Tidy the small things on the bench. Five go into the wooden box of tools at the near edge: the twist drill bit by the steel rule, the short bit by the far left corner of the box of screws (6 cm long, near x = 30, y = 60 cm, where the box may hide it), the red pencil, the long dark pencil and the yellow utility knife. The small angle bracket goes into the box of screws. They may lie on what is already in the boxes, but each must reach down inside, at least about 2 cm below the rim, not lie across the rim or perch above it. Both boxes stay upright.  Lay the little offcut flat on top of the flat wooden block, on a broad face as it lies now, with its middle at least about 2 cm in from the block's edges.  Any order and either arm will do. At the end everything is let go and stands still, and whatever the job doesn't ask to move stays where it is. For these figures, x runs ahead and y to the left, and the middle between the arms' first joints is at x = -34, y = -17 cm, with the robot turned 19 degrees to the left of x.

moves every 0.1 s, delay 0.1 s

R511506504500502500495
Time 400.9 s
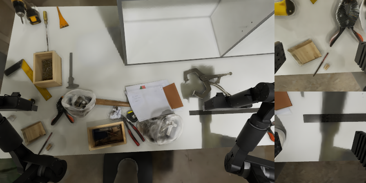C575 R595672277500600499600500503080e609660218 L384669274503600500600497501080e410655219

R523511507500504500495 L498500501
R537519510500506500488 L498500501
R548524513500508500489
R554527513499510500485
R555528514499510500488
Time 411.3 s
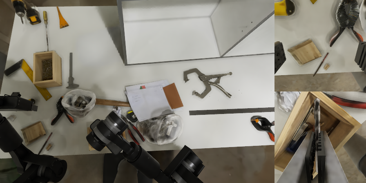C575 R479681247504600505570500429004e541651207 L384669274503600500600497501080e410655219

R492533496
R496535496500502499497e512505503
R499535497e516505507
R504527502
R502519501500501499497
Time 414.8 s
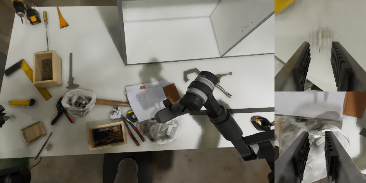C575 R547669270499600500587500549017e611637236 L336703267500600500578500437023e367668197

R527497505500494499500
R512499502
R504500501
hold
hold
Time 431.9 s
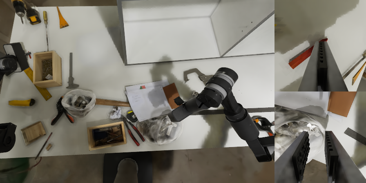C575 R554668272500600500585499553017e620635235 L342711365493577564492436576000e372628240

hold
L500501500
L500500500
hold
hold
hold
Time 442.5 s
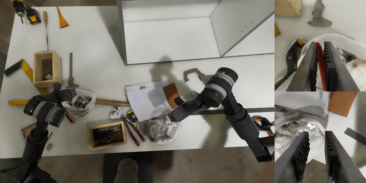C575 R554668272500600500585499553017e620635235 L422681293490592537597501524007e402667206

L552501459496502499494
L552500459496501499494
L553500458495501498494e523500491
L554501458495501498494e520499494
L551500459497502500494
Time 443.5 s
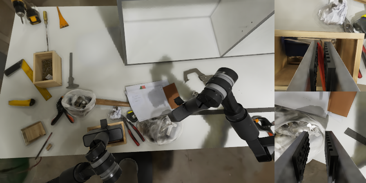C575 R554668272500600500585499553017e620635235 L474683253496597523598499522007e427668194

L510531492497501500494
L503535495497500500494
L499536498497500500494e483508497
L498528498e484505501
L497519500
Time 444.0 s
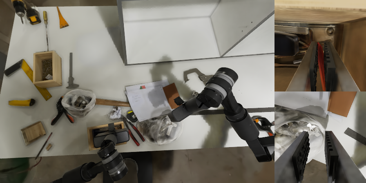C575 R554668272500600500585499553017e620635235 L478701249497598518598500521007e423671190

L498510500499500500514
L499503500499500500513
hold
hold
hold
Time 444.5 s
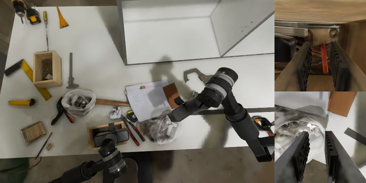C575 R554668272500600500585499553017e620635235 L479703249497598517598499520020e421672190

hold
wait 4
L500487500501499499500
L500475500503497497500
L499460504505494495500
L496448507507493493500
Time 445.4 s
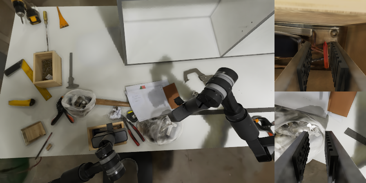C575 R554668272500600500585499553017e620635235 L477694250499598521597496526020e421671192

L487449521508492491500e495494518
L476456533508491490500e485494523
L465472543508492491507
L461487547507492491507
L458495549506492492507
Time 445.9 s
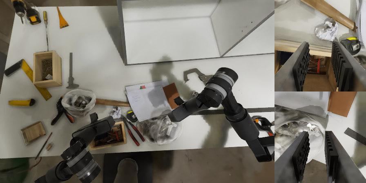C575 R554668272500600500585499553017e620635235 L464674267512593535589474538027e414669199

L457499549506493492505e456501515
L456500549506493493505e454500514
L453500550506492494500
L455500549505492493506
L456500548505493493505
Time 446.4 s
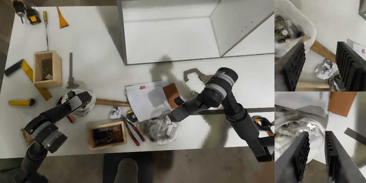C575 R554668272500600500585499553017e620635235 L442674293520586547578457545039e396669203

L455500548505493493505
L453500547505492492500
L453499547505492492506
L452500545505493492505
L451500544505494491505
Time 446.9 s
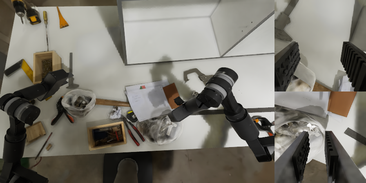C575 R554668272500600500585499553017e620635235 L419674318527576559564440548048e385667207

L450500543504494491500e488491510
L449499543503494491506e491489513
L451499542504494491505
L449499542504494491506
L449500541504494491505
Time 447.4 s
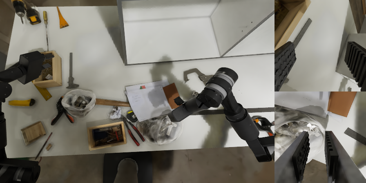C575 R554668272500600500585499553017e620635235 L394674340534566567548426548060e376661213

L448502542504494491505
L450507541503495490500e486475524
L455509537503495491505e489474524
L462510533503495491500
L470514524502497493500
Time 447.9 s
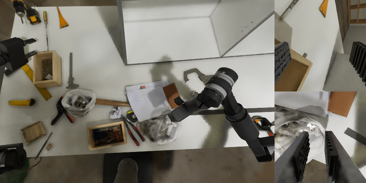C575 R554668272500600500585499553017e620635235 L372678359538555574531417546068e368651222

L477516517501497494500
L488513509501498496500
L496510502
L499506500
hold
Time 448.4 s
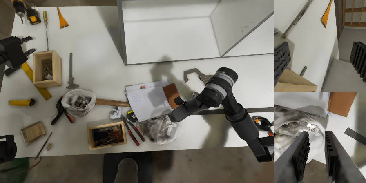C575 R554668272500600500585499553017e620635235 L365685365540550577524414544068e364643228

hold
hold
L499509501
L499519501
L499523500
L498524500
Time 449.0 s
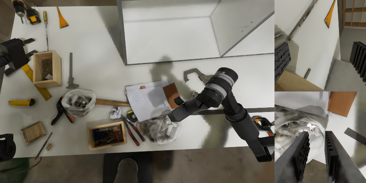C575 R554668272500600500585499553017e620635235 L364692365540550577524413544068e364641229

L499521500
L499516501
L499513501
L500512500
L500506500
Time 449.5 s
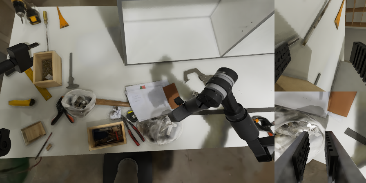C575 R554668272500600500585499553017e620635235 L364701365540550577524413544068e363636233

hold
hold
hold
hold
L500501500
L500502500
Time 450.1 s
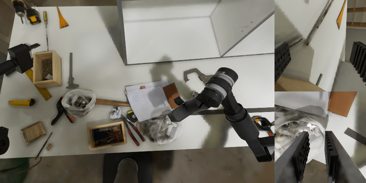C575 R554668272500600500585499553017e620635235 L364702365540550577524413544068e363634234

L500502500
hold
L499501500
L500503500
L500502500
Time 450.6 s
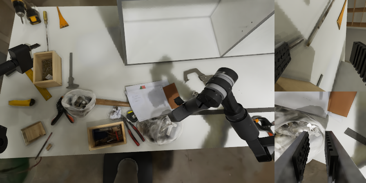C575 R554668272500600500585499553017e620635235 L364703365540550577523413544068e363632235

hold
L500502500
L500503500
L499502500
hold
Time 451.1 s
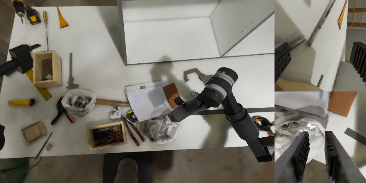C575 R554668272500600500585499553017e620635235 L364703365540550577523413544068e362630236

L499502500
L500503500
L500504499
L500503500
L499503500
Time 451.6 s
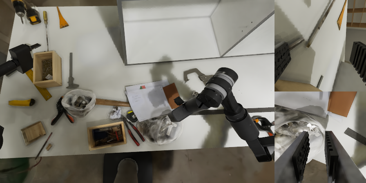C575 R554668272500600500585499553017e620635235 L364703366539550577523413544068e360628237

L499504500
L499505499
L499503499
L500500500
hold
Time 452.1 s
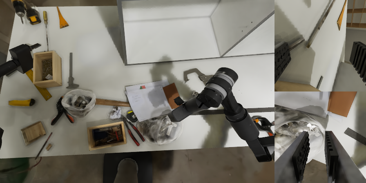C575 R554668272500600500585499553017e620635235 L364703366539549578523413544068e359628236

hold
hold
hold
hold
hold
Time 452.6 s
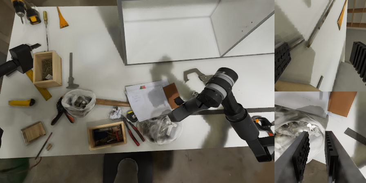C575 R554668272500600500585499553017e620635235 L364703366539549577523413544068e359628236

hold
hold
L496501497
L492501494
L494500496
L494501496e493527480
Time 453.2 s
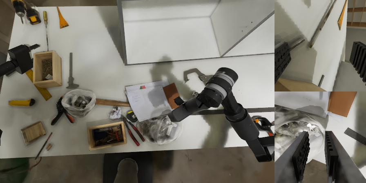C575 R554668272500600500585499553017e620635235 L362703365540549577524413543068e357630234

L493501494e492526480
L492504492e493519484
L493502494e494512489
L495501496e496509492
L496502496
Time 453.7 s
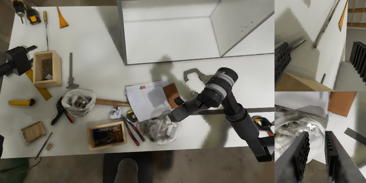C575 R554668272500600500585499553017e620635235 L359703362540549577524413543068e355636229

L496501496
L495501496
L495502497
L496501497
L496500497e496506494
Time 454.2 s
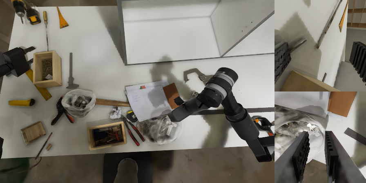C575 R554668272500600500585499553017e620635235 L357703361540549578523413543068e353638227

L497501497
L497501498
L498501498
L498501498
L498501498
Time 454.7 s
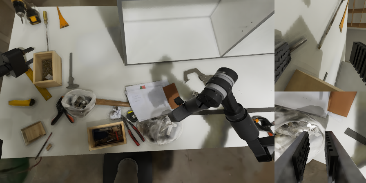C575 R554668272500600500585499553017e620635235 L356703360540549578523413543068e352639226

L498501498
L498501498
L498501498
L497501498
L498501498
